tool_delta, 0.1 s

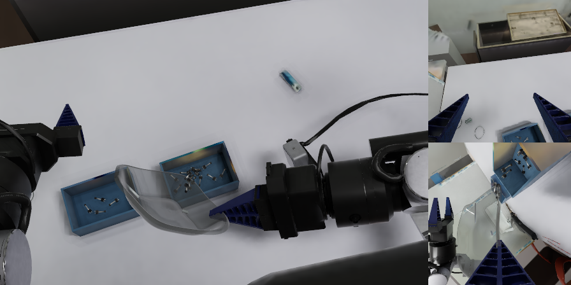R 3 746 136, -96 29 -2, 26 82 -51, 2. L -245 649 252, -5 59 81, 100 0 6, 103. Camera 872, 0 95 31, 100 0 0

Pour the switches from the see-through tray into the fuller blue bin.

R501496502509501515498
